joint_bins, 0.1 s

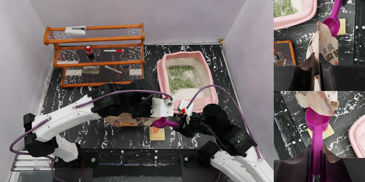R joints 37 25 38 -47 -24 -12, 107 -150 185, 38 77 -52, 89 -46 -2, 20. L joints -70 86 97 -60 -1 31, 141 -29 279, 25 -62 -75, -94 5 -35, 6. Camera -166 10 934, 51 1 -86, 0 -100 -1

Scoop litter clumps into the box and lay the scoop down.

128 128 128 128 127 128 0 128 128 128 128 128 128 0
